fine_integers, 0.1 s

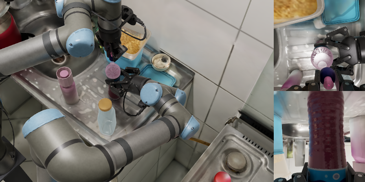R 510 43 233, -16 94 -29, -99 -17 0, 57. L 510 27 379, 0 0 -100, 0 -100 0, 26. Camera -10 -562 1355, 40 36 -84, 67 -74 0
51007,4265,23345,-15637,13179,11645,5688,51038,2746,37944,-31381,15,-11,2627

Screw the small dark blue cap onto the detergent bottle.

51016,4263,23364,-15635,13181,11649,1708,48176,3481,38492,-31390,9,-15,3
